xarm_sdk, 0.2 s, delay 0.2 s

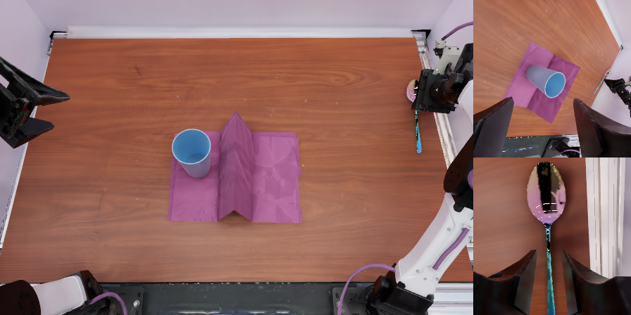R 488 -488 37, 53 -6 -85, -13 -99 -1, 28. L 317 328 312, 64 -27 -72, 45 -62 64, 64. Camera 1 2 851, 38 0 -92, 0 -100 0
right.set_servo_cartesian([488.2, -487.7, 37.1, -179.6, -31.9, -7.4])
right.set_gripper_position(275)
left.set_servo_cartesian([316.6, 328.0, 312.4, 138.3, -16.2, 49.7])
left.set_gripper_position(620)

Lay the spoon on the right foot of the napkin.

right.set_servo_cartesian([491.5, -486.1, 21.1, -179.3, -33.0, -6.5])
right.set_gripper_position(268)
left.set_servo_cartesian([316.6, 328.0, 312.4, 138.2, -16.2, 49.7])
